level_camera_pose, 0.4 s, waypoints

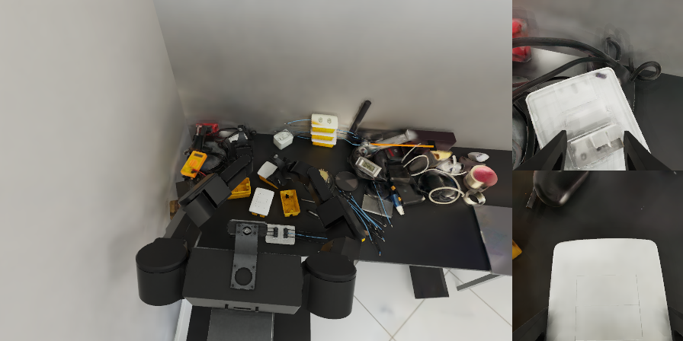R 85 1164 722, -56 73 39, 57 0 82, 80. L -58 1128 861, -9 60 79, 99 -2 13, 42. Camera 1221, 1 85 53, 100 -1 0
R521791431444573539557500582080 L485782465491560579599498513042

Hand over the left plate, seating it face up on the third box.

R521791430444573539557500582065 L486780463490559580599500512026
